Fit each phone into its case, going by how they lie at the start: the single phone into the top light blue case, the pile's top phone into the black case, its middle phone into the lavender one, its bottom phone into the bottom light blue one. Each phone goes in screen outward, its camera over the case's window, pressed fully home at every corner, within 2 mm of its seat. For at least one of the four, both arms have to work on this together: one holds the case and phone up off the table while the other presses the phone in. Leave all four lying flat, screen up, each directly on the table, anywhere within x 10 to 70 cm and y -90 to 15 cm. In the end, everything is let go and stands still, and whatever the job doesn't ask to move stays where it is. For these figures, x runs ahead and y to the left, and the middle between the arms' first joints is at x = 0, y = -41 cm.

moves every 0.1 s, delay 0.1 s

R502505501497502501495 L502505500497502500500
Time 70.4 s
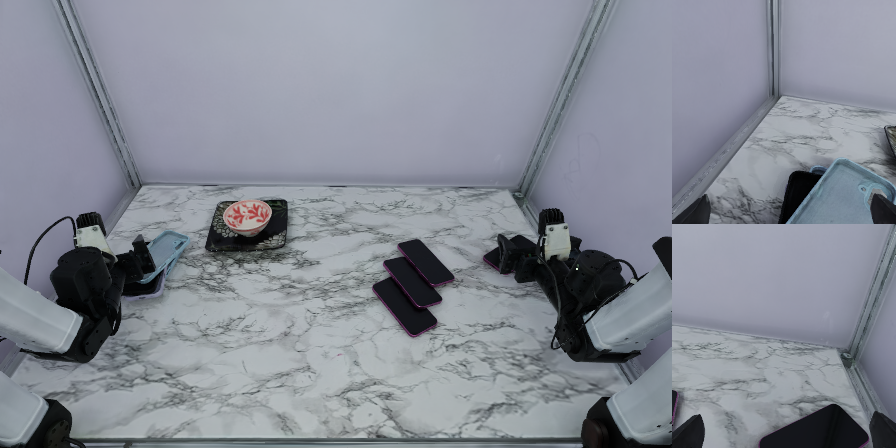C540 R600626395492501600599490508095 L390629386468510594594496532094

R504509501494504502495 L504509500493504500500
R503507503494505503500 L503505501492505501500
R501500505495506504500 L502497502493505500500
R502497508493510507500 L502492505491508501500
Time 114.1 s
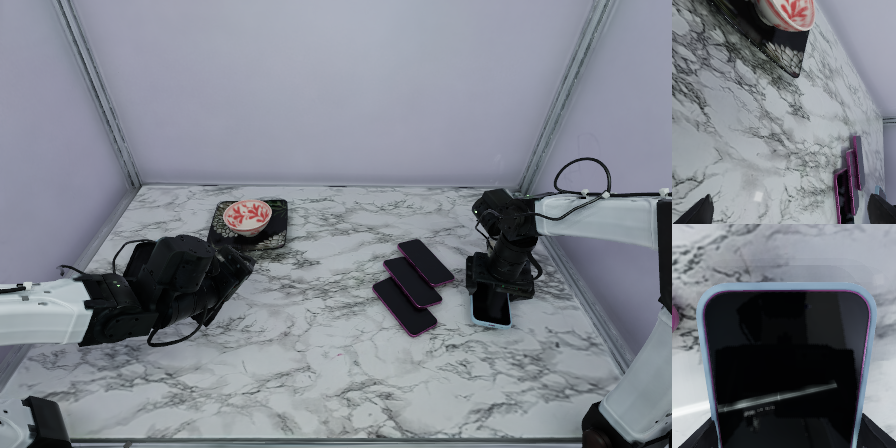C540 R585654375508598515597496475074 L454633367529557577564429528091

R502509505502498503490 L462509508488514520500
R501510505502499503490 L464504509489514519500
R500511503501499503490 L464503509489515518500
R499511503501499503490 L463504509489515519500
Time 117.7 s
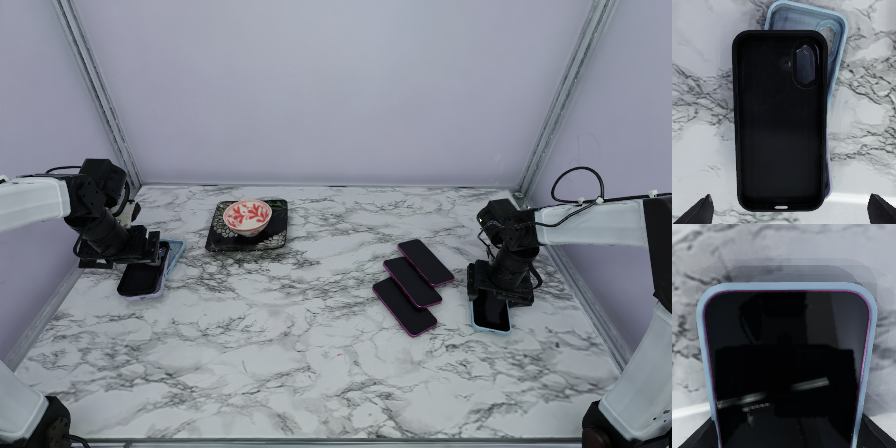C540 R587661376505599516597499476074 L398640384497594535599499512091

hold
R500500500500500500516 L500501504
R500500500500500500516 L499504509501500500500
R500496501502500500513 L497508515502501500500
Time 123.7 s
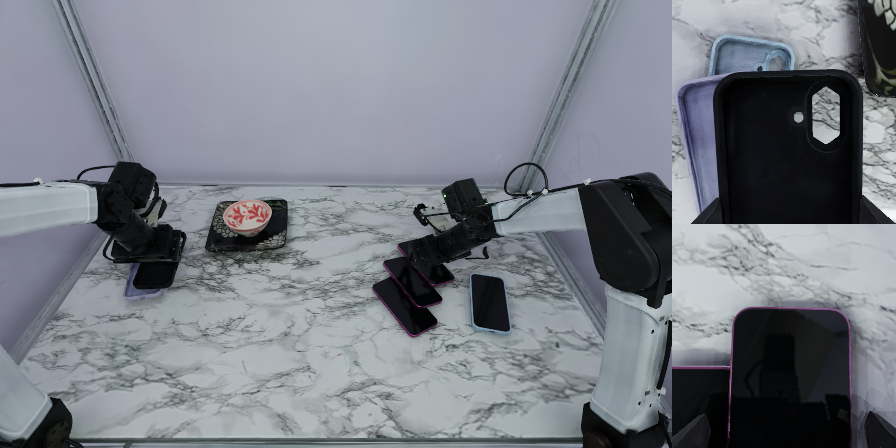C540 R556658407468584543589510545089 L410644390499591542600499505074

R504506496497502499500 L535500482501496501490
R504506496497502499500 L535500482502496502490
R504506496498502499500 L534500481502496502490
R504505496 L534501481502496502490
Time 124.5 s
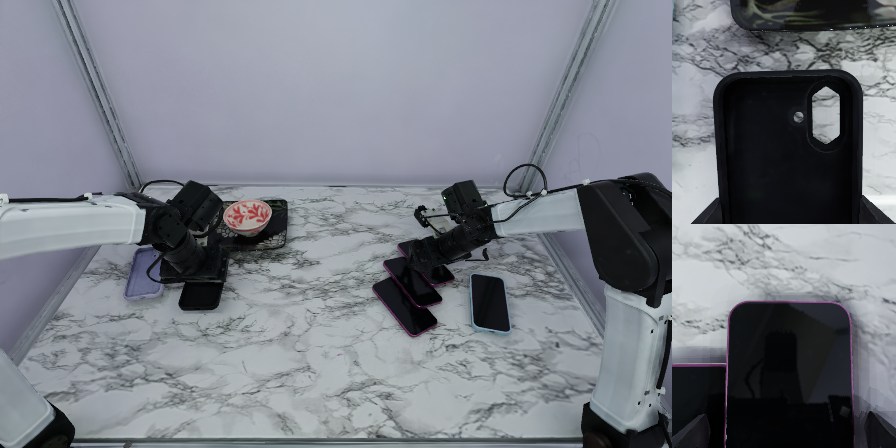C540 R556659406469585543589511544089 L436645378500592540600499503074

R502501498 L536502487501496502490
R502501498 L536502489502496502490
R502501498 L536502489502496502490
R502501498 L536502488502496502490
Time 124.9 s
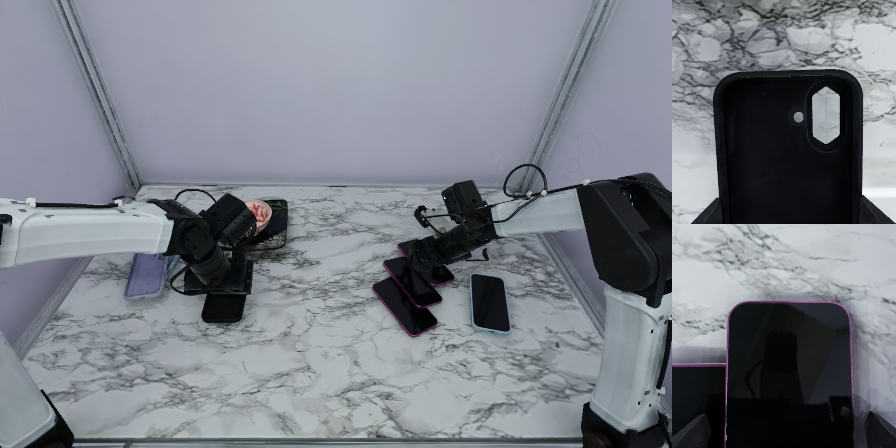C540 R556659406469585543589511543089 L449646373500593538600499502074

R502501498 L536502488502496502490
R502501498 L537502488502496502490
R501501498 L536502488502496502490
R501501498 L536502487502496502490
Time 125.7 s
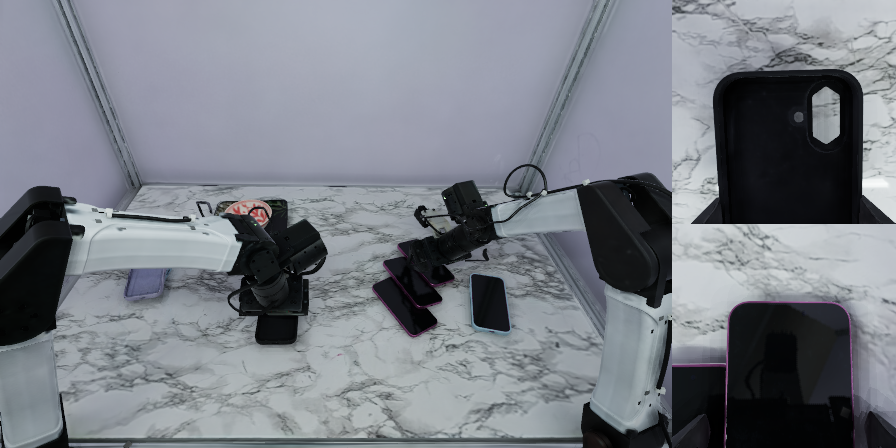C540 R556659406469585543589511544089 L476649363501593536600498501074

R501501498 L535503486502497503490
R501501498 L534503486502497503490
R501501498 L534504486502497503490
R501501498 L533504485502497503490
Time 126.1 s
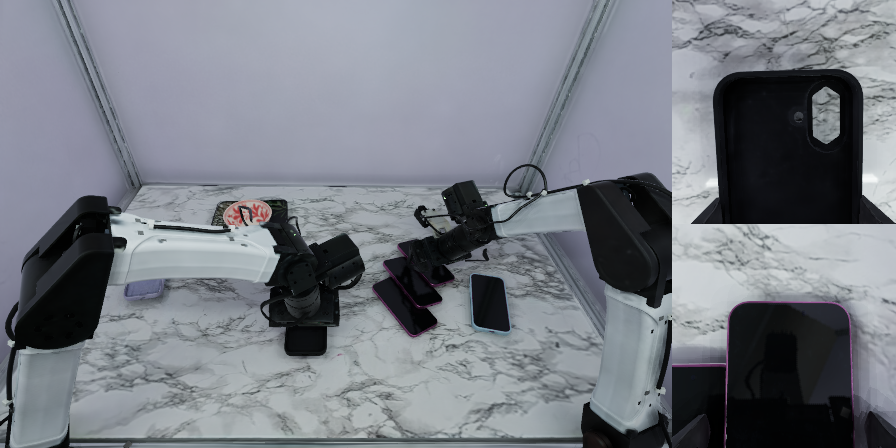C540 R556659406469585543589511543089 L490650358502593535600498501074

R501501498 L533504485502498503490
R501501499 L531504486503498504490
L529504487503498504490
L522504489502498505490
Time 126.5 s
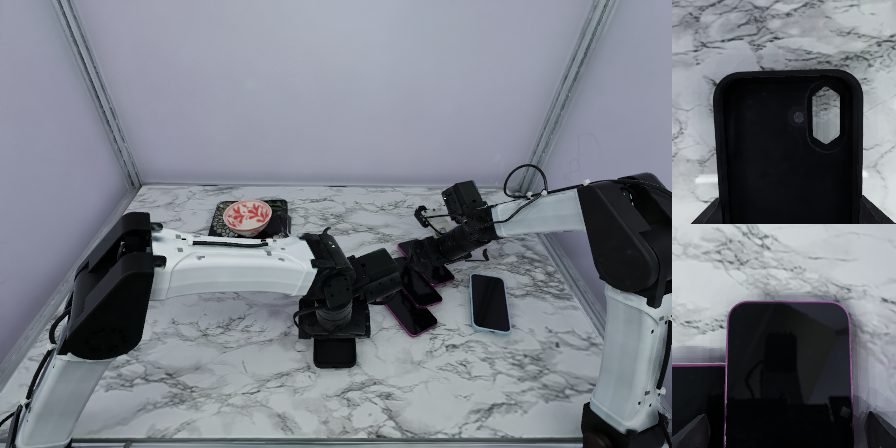C540 R556659406469585543589511543089 L503651353502594535600497501074

L515504490502497505490
L510505492502497505490
L508505493502498505490
L508507495503499504490
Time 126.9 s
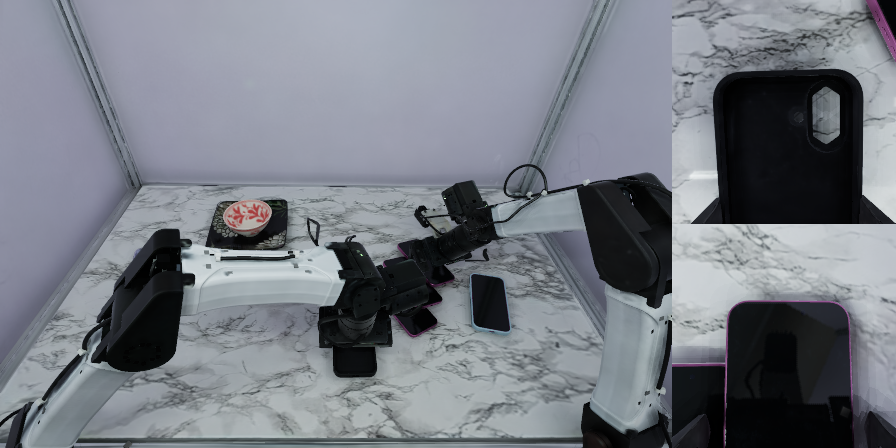C540 R556659406469585543589511543089 L511652350501594534600498502074

L508508496503499503490
L506509497503499503490
L506509499504499502490
L504509500504499502490
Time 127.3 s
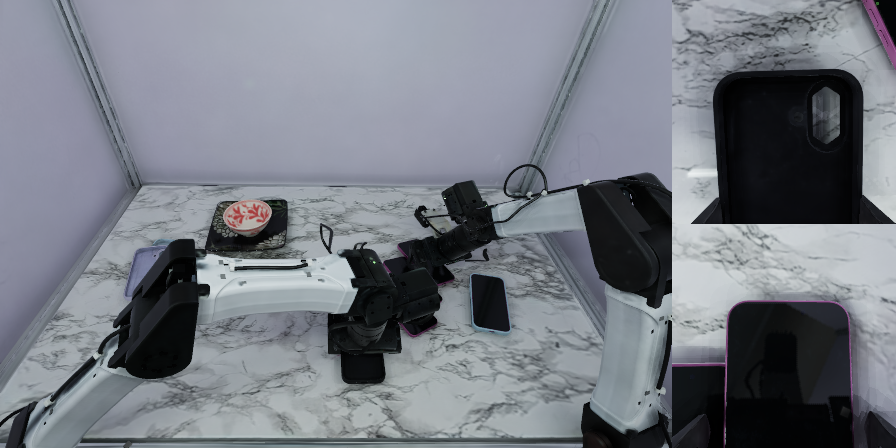C540 R556659406469585543589511543089 L514654348501594533600498502074

L503508500504500502490
L503508501504500502490
L504508502504500501490
L503508502504500501490
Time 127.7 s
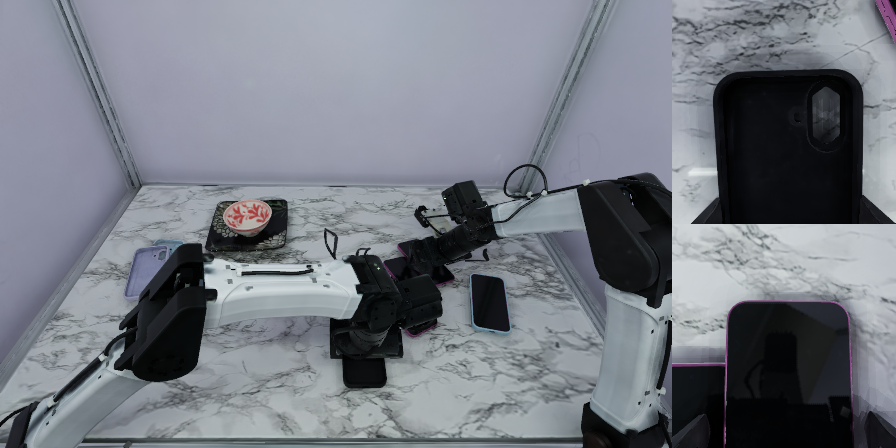C540 R556659406469585543589511543089 L514656347499594533600500502074

L502508502504500501490
L502507502504500501490
L501507502504500501490
L500507502504500501490
L500507502504500502490
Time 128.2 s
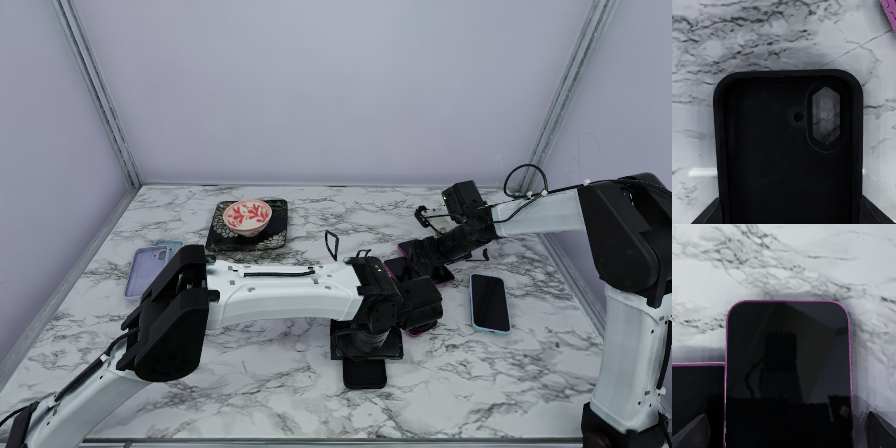C540 R556659406469585543590511543089 L515657348500594533600500502074

L499507501504500502490
L499506501504500502490
L499506501503500502490
L499505501
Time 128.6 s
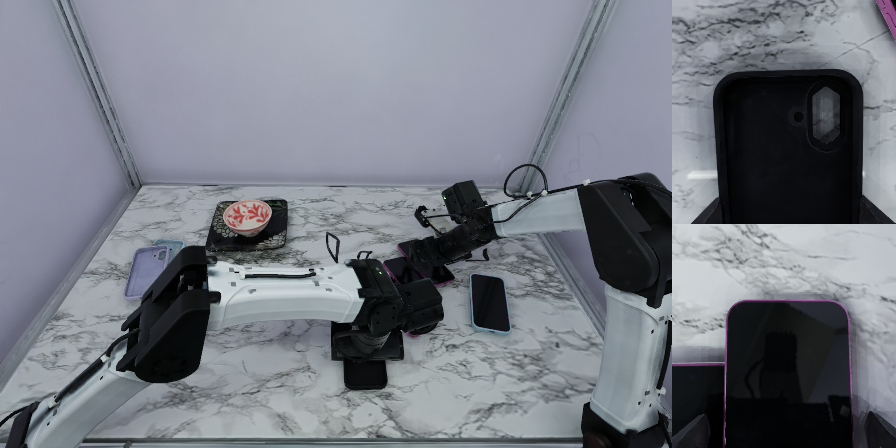C540 R556659406469585543590511543089 L515657347499594535600500502074

L498504502
L498501502
hold
hold
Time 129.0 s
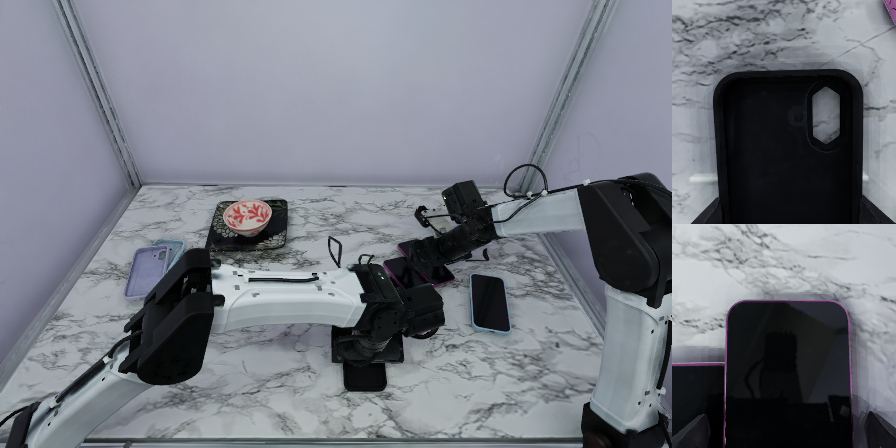C540 R556659406469585543590511543089 L515658348498593536600501502074

R501501500500499500472 L499500501500499500516
R502501501500499500472 L499500501500499500516
R502500502500500500481 L500496501500499499513
R500500502500500500490 L501491501500500498500
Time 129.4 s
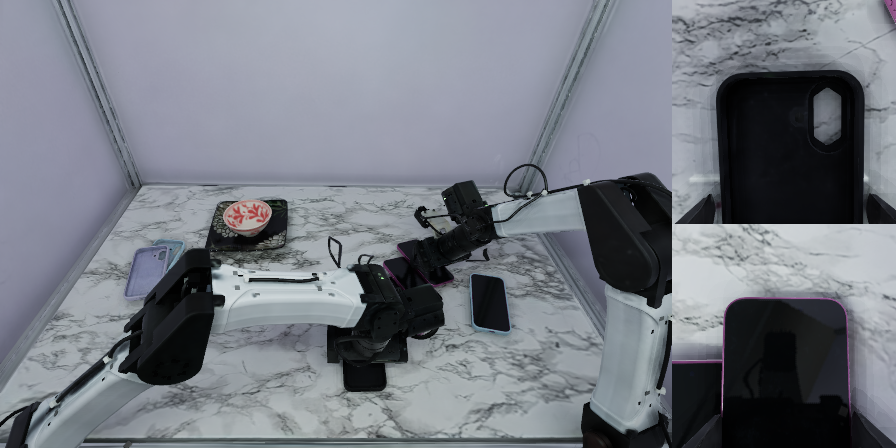C540 R556659406469585542589511544071 L515658348498593536600501502089

R500500501500500501490 L503479501501500495500
R499500502500500501490 L505467501502500492500
R499496502501500501490 L501452503503500491500
R499492503502500502490 L498437505503500489500
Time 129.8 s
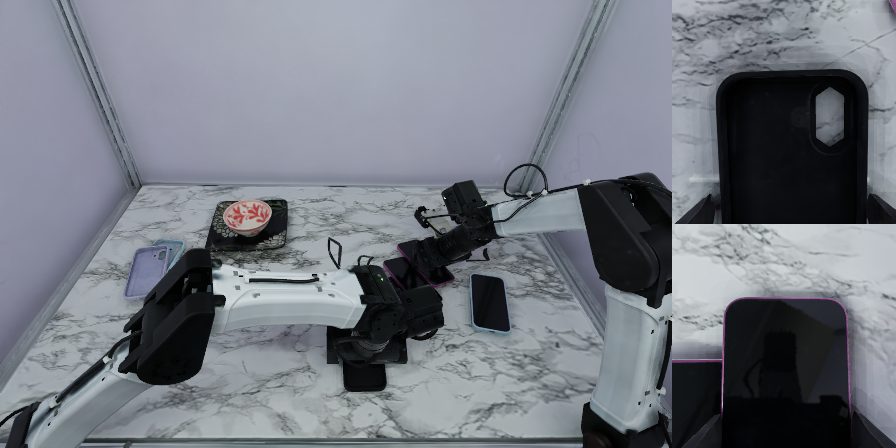C540 R557659406470585542589510544071 L514658348498593537600501502089

R499492503 L498439506503500489500
R498479504505500503490 L484450508502500492500
R497467506508500504490 L469466512501499497500
R493454501508502503490 L458479515
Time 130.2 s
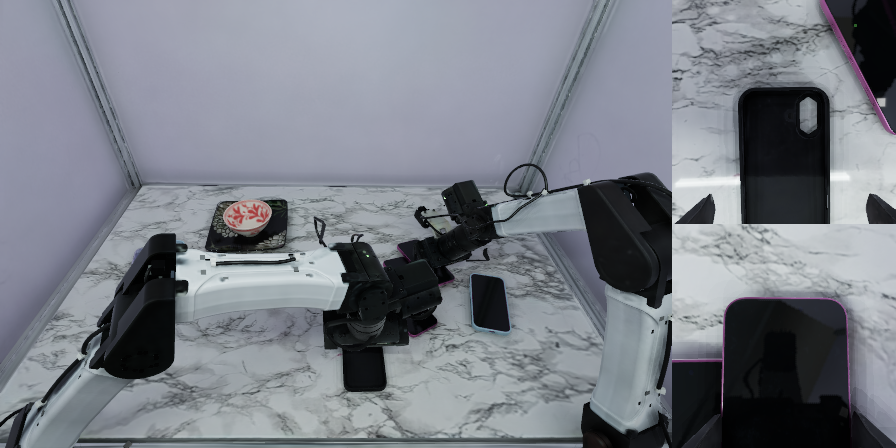C540 R557659405470586542589510544072 L513646348505592539600494503089

R487442497508504503490 L460479518500499498500
R485443502509503504490 L477477513501501495500
R475446497510505505490 L480477512501501494500
R469453493509508505490 L478479512501502494500
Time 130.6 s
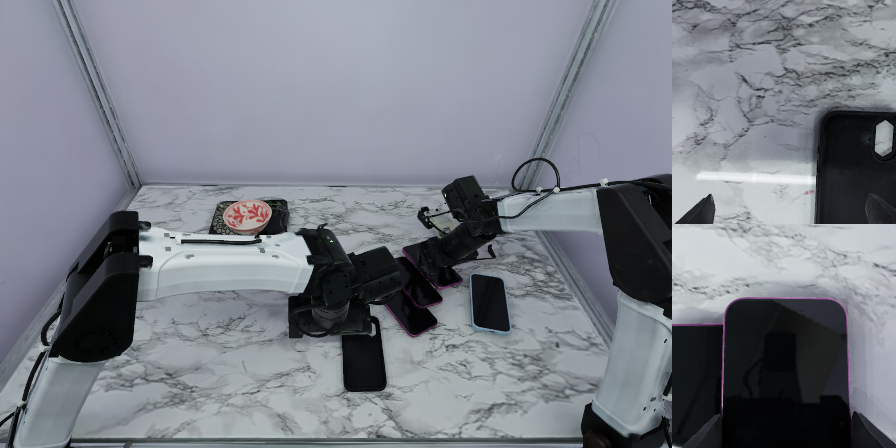C540 R558655400476589538591506542072 L498645353499593538600498508089

R465460486508510505490 L468483513500502496500
R462464481508511505490 L465482515500502495500
R465469479507513505490 L466481517501501494500
R469475477506514505490 L467482515500502494500
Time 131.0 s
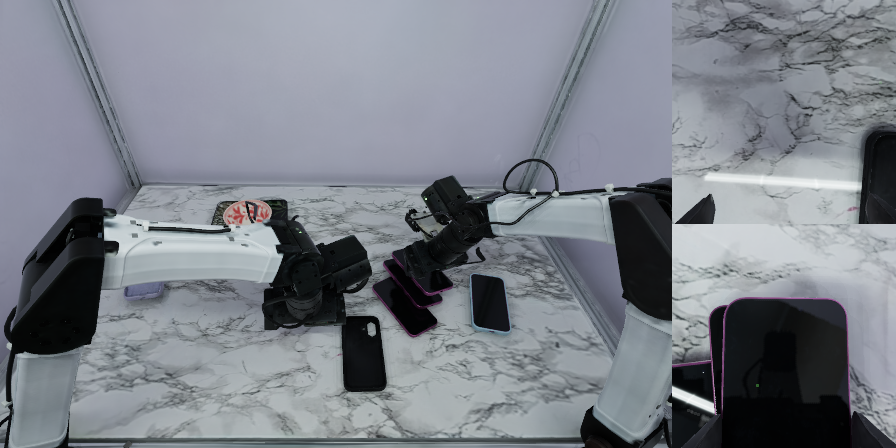C540 R550651390481591538592503539072 L486645356496592538599500510089

R469478477506514505490 L469483514500503494500
R469479477506515506490 L468485514500503495500
R468478477506515506490 L467486514499503495500
R468478477506515507490 L468487513499503495500
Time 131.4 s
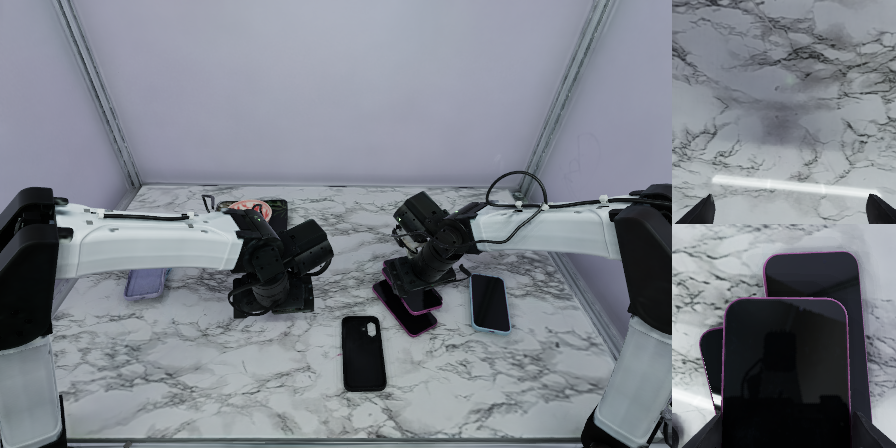C540 R543651378489593536595498532072 L472644361495592538599500513089

R468478476506515507490 L468487513499503495500
R466478477506515507490 L468488513500504495500
R465478477506515507490 L468488513500504495500
R462478477505515507490 L468488513500504495500
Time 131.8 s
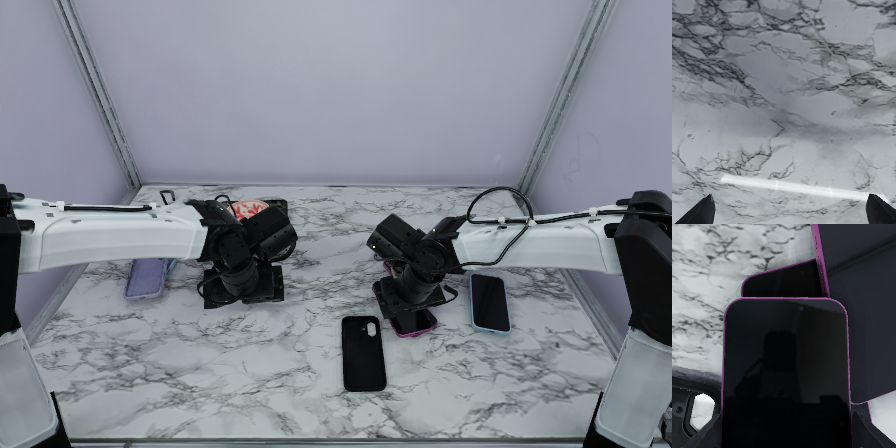C540 R536652366497594535597494525072 L458643365493593537599501516089

R462481479505516507490 L468488514500504495500
R464486479503516506490 L469489514500504495500
R470490481503516506490 L468490514500504496500
R474490483502515505490 L468490514500505496500
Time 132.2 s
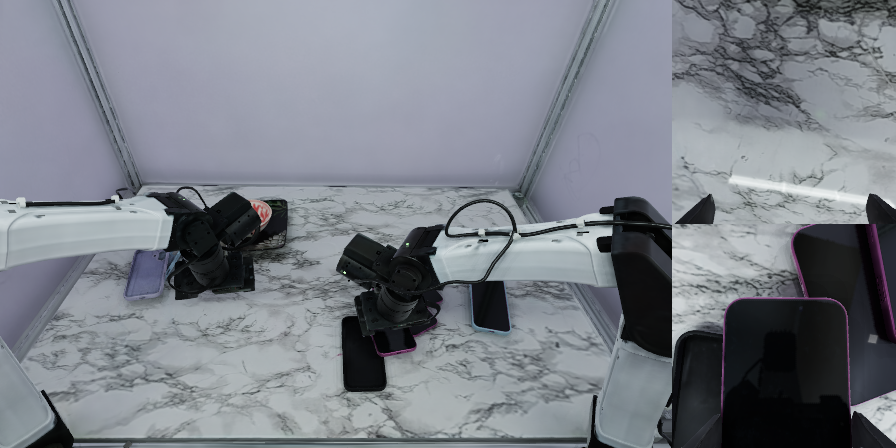C540 R528650355502594534598492517072 L444643370492593536598501519089

R477489488503514506490 L468490515501505496500
R478489491503513506490 L468490515501505496500
R478490493504511507490 L469490515501505496500
R478490495504509507490 L470490516502506496500
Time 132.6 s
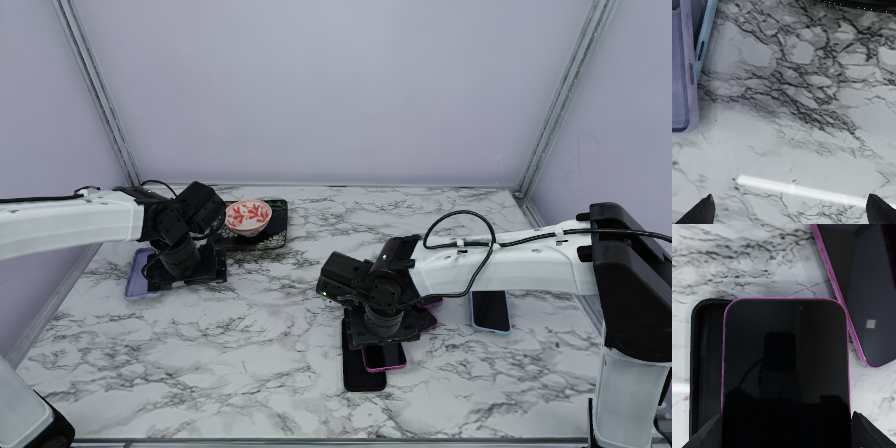C540 R525651348507594532599489509072 L430642374490594534598503522089

R478491497504508507490 L469491516502506496500
R478491500504507508490 L469491516502506496500
R478492502505506508490 L471490516502506496500
R478492502505504509490 L474490516503506496500
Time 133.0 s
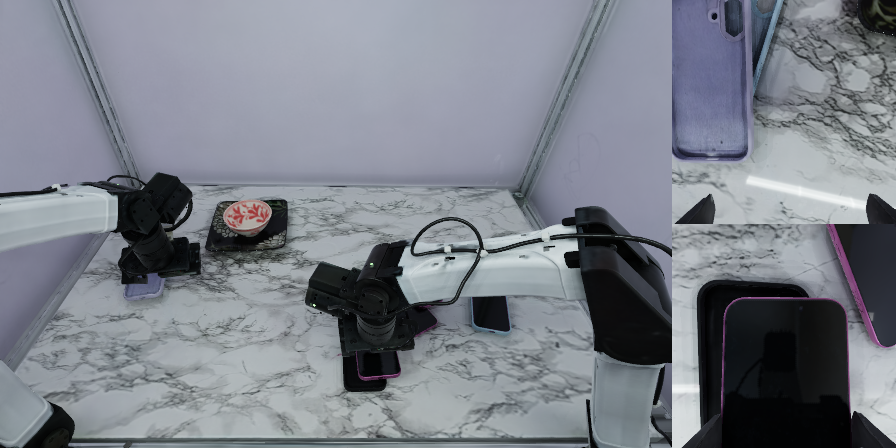C540 R523652345510595531599488505072 L416643377489594532597504524089

R478493502505503509490 L480489515503507496500
R478494503505503509490 L485489515504508496500
R479495504505503509490 L489489514504507496500
R480497505505503509490 L492489515504507495500
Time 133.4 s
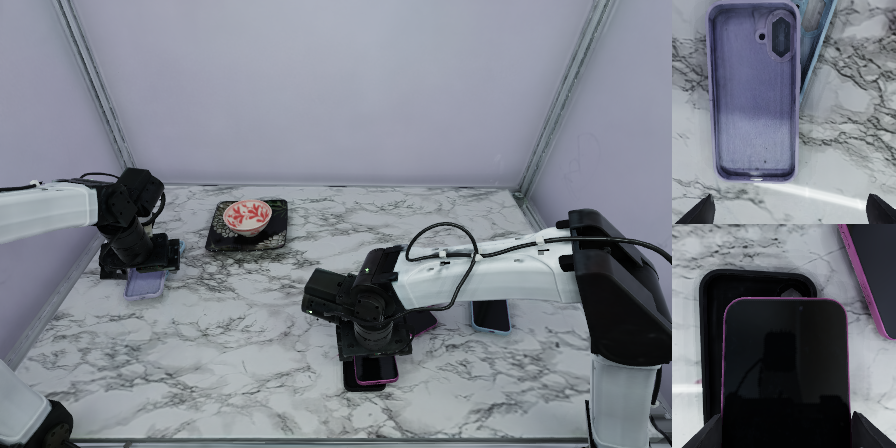C540 R522653344510594531599488504072 L406643379488594531597504524089

R481495506505503509490 L494490515504505495500
R482493506505503509490 L496490515504505496500
R483493506505503509490 L499491516505504496500
R483493506505503509490 L500491517505504496500
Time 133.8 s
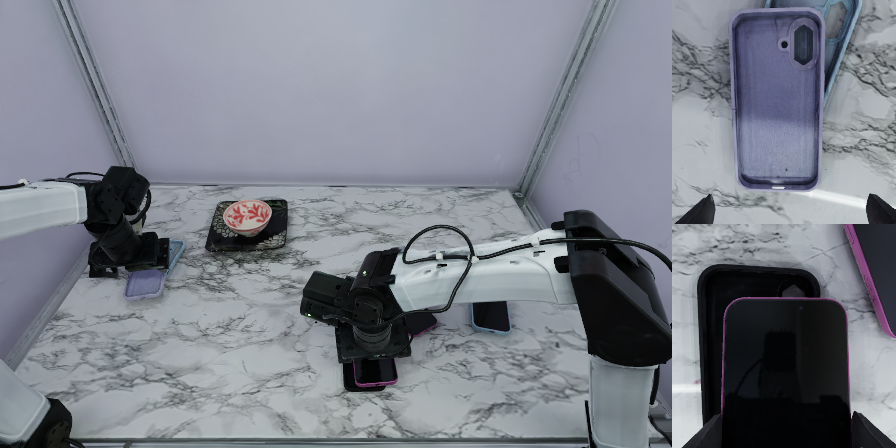C540 R522653343511595531599487504072 L402643380488594531597504523089

R483493506505503509490 L500491517505504496500
R483493506505503509490 L500492517505504496500
R485493506505502508490 L501492517505504495500
R488494505504501506490 L502492517506504495500
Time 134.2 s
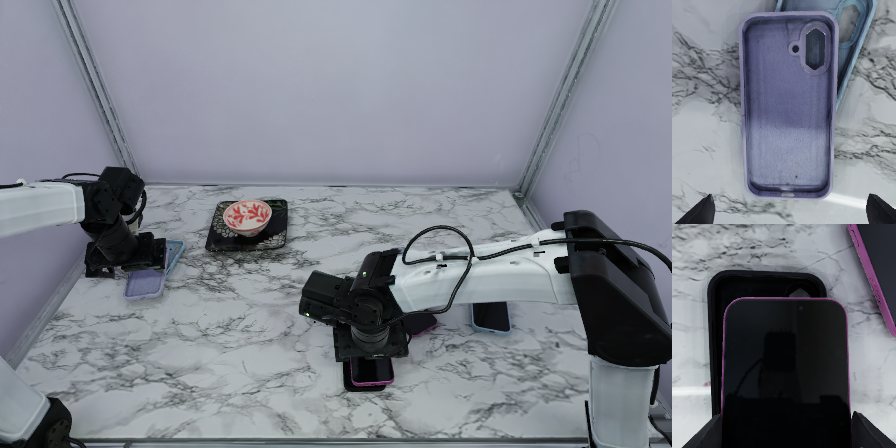C540 R520653344508594532599490503072 L399644381488594530597505523089

R492494504502501504490 L503494515505504495500
R496495502 L504496514505504496500
R498495501 L506496512504504496500
R498495501 L507496510504504496500
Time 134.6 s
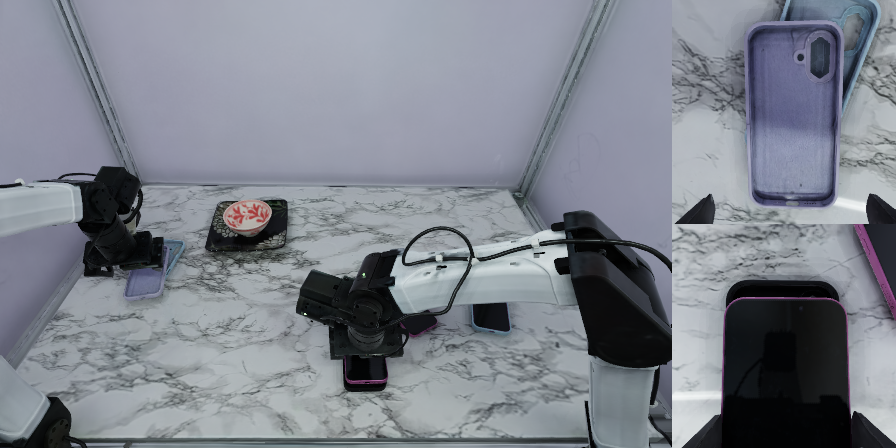C540 R518653345506594534600494501072 L398644382489594532597504523089

R498495501 L506495509503503496500
R499496501 L506495508503504496500
R500498500 L506495508503504496500
L506495508503504496500
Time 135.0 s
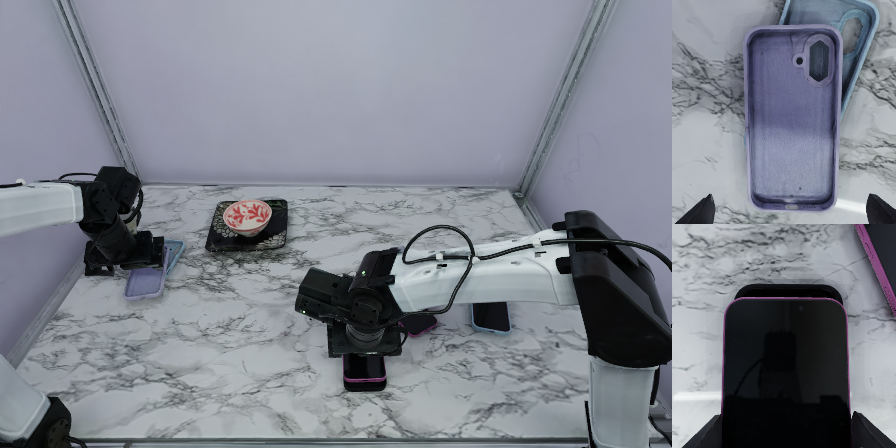C540 R517652345504594535600495501072 L398644383489594532597504523089

R502499500 L506495508503503496500
R502499500 L504495507502502497500
L503496505
L501496505
